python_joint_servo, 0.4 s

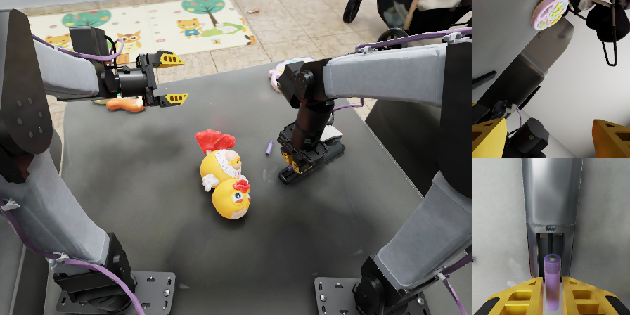R joints 22 101 65 -55 0 76, 273 -115 53, -3 0 -100, -80 -59 2, 9. L joints 12 102 57 4 69 -92, 414 156 171, 46 -86 -24, 66 15 74, 59. Camera -70 26 551, 58 0 -81, 3 -100 2
right.servo_j([0.391, 1.758, 1.126, -0.962, -0.008, 1.324])
right.gripper.move(0.009)
left.servo_j([0.201, 1.777, 0.996, 0.065, 1.198, -1.604])
left.gripper.move(0.059)

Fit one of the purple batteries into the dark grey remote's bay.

right.servo_j([0.391, 1.757, 1.124, -0.952, -0.007, 1.331])
right.gripper.move(0.004)
left.gripper.move(0.060)
